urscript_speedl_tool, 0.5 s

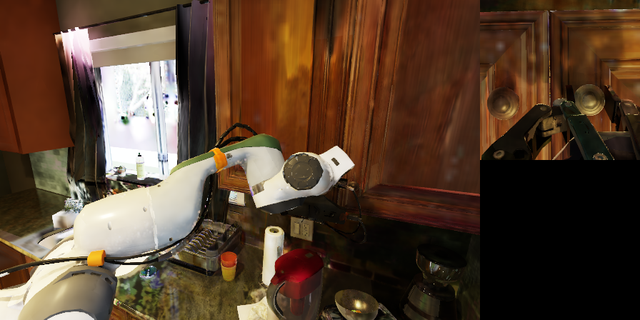R 266 236 691, 45 34 83, -88 0 48, 31. Camera 835, 0 23 97, 100 0 0

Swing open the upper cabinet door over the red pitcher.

speedl(in_tool([0.030, 0.009, -0.077, 0.19, 0.00, 0.07]), a=5)
rq_move(255)
